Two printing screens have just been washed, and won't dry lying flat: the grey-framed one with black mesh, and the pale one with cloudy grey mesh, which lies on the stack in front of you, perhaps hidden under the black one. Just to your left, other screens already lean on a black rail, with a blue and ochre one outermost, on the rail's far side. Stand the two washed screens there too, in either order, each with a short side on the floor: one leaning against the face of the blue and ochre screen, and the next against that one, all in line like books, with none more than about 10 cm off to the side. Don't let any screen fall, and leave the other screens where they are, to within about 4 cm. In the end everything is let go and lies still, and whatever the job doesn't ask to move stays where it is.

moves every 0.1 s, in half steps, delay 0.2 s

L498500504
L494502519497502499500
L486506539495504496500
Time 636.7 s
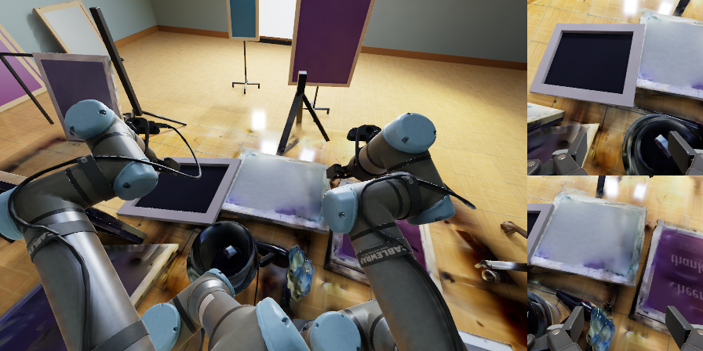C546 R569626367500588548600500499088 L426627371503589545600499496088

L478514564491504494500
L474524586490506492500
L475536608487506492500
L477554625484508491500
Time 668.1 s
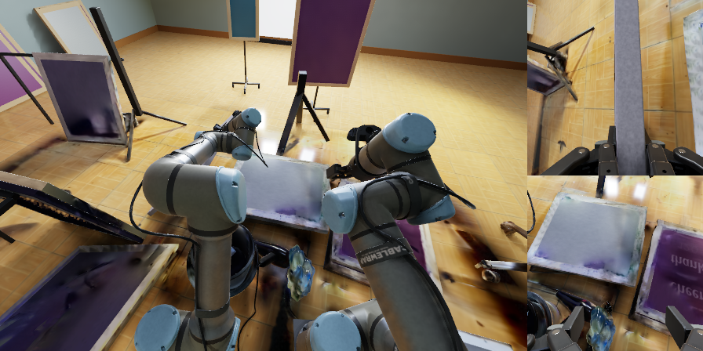C546 R569626367500588548600500499088 L451667470448571547573566482026

L478474503499500496490
L472468505500500493490
L472470505
L473468507501498494490
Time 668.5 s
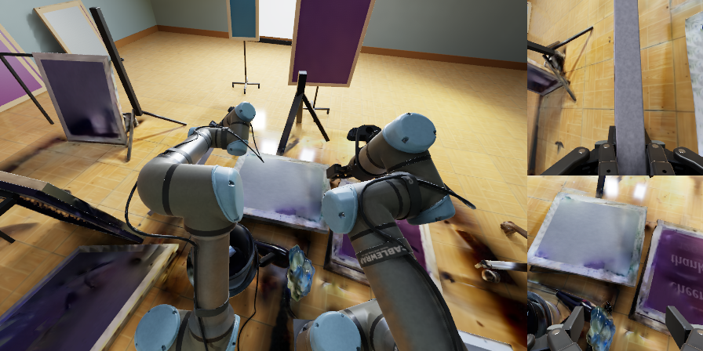C546 R569626367500588548600500499088 L447664470451573546575563481026

L472470505501498494490
L472468505500500493490
L481474504
L479474505501500497490
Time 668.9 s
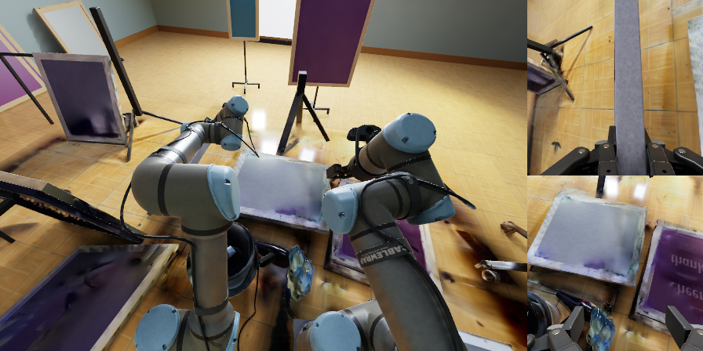C546 R569626367500588548600500499088 L442661471453576546578560481026

L476474504501498497490
L470470506501498494490
L470470506500500493490
L470472506500500493490
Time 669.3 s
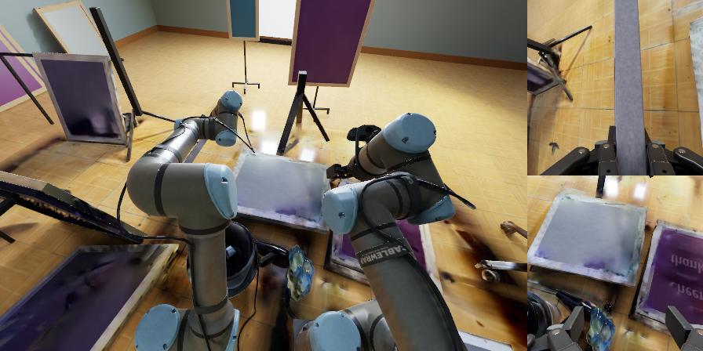C546 R569626367500588548600500499088 L438657473456578545580557481026

L470472506
L472472505501500494490
L478476503
L483472500501498497490
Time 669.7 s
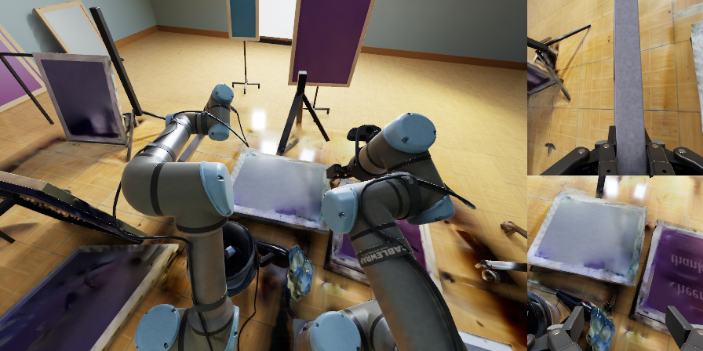C546 R569626367500588548600500499088 L434655474459580544582554480026

L488466496501498497490
L485458496
L484456494502498496490
L485456496501496497490
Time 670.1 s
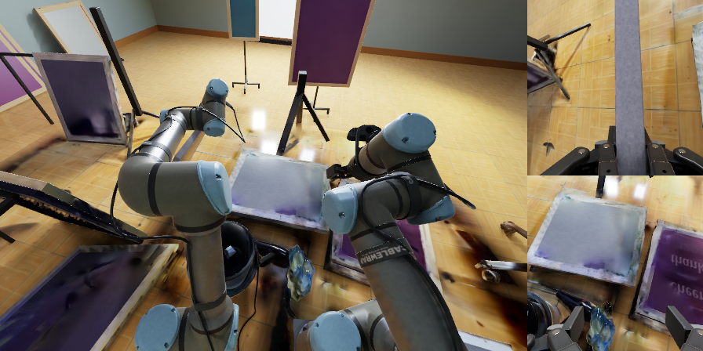C546 R569626367500588548600500499088 L431651473461581543584551480026

L484456494
L485456496502496496490
L488466496
L486460497502498496490
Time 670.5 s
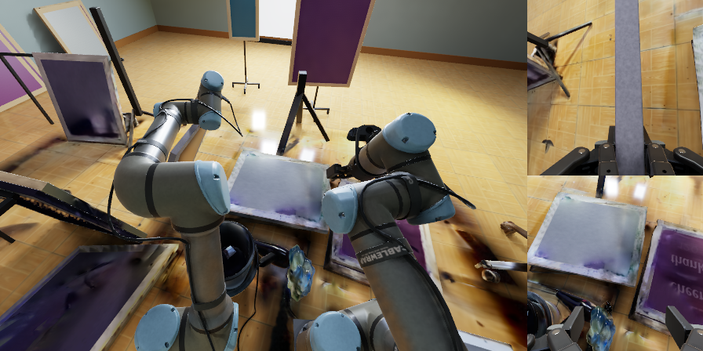C546 R569626367500588548600500499088 L429646473462582542585549481026

L482460495501498497490
L479454495502496496490
L479456495
L481456494502496496490
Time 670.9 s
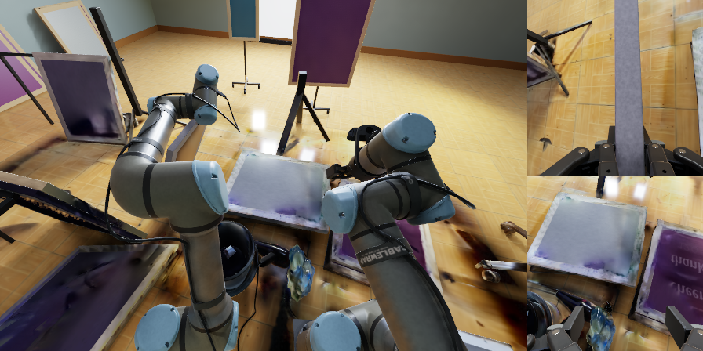C546 R569626367500588548600500499088 L427642472464584541587546482026

L479456495
L481456494501496494490
L486466497
L482470495502496496490
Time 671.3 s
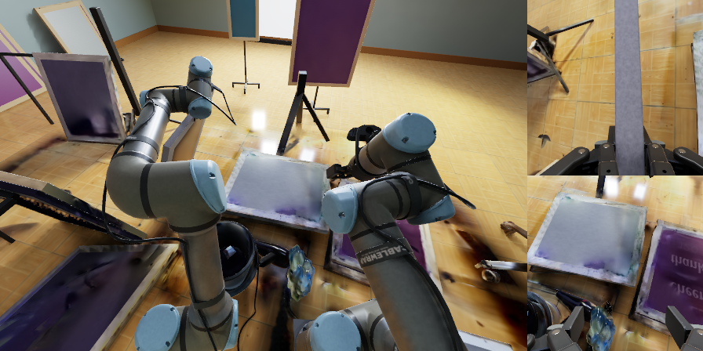C546 R569626367500588548600500499088 L424637471466585540588544483027

L478472496502496496490
L468470493503496493490
L471466493503496493490
L470468492502496492490
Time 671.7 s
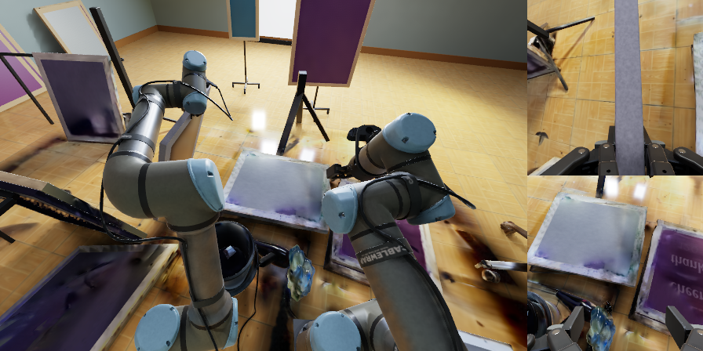C546 R569626367500588548600500499088 L420634471468586539590540485027

L471466493502494492490
L471472493500496493490
L471472496501496494490
L468478496500496493490
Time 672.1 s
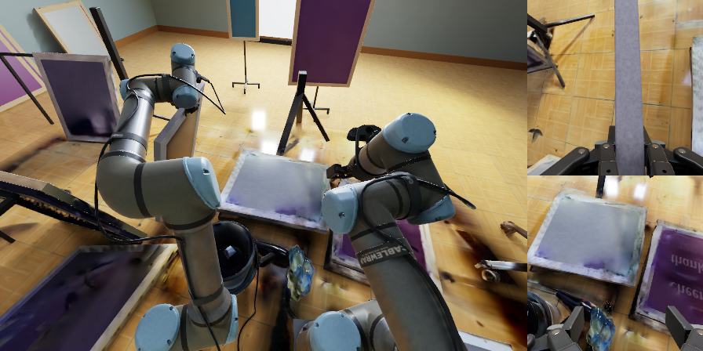C546 R569626367500588548600500499088 L416630470472588538593535488027

L468482496502494492490
L467482494502494492490
L467482494502496492490
L467480494502496492490
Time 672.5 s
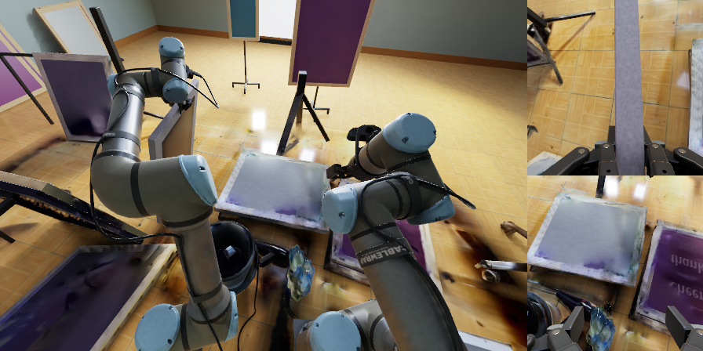C546 R569626367500588548600500499088 L410628469476590537595529490027

L471484496500496493490
L473486497501496494490
L476486497501496494490
L478486496501496494490
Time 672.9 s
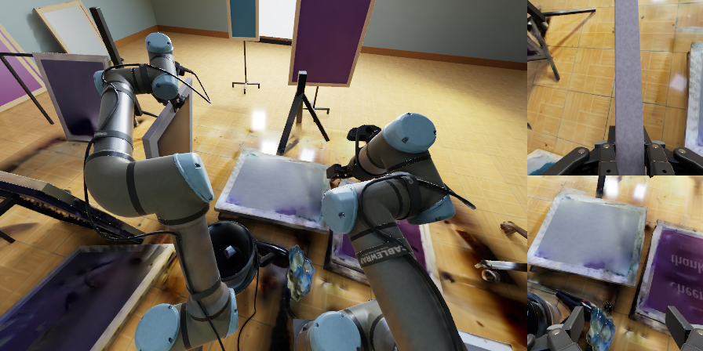C546 R569626367500588548600500499088 L405626468480591536597524492027

L478482496501496494490
L479486498
L482488498501498497490
L483488497501498497490
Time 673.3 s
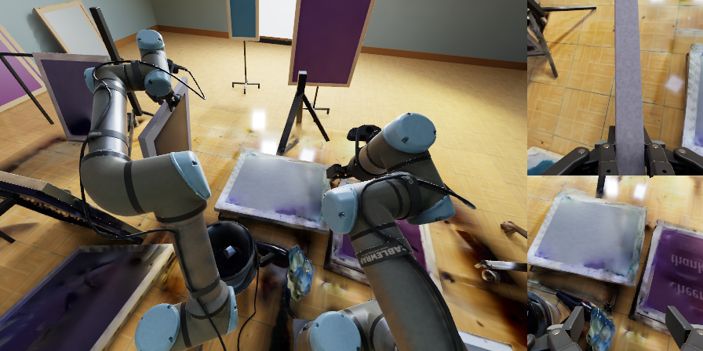C546 R569626367500588548600500499088 L402625467483592535598520494027

L483488497499498496490
L484488499
L486490497501498497490
L489490498
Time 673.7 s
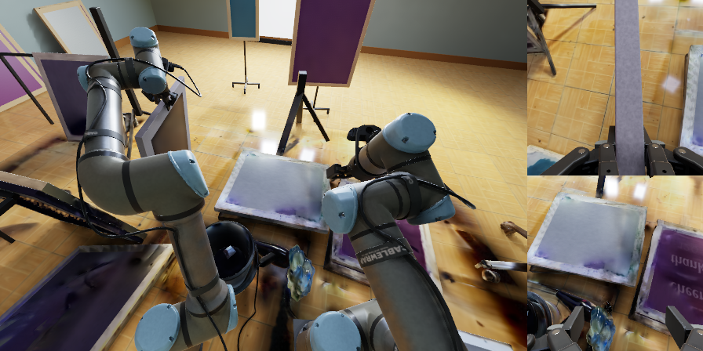C546 R569626367500588548600500499088 L399624467485593534598518495026

L489490498
L490488500502498499490
L489490498
L492490498
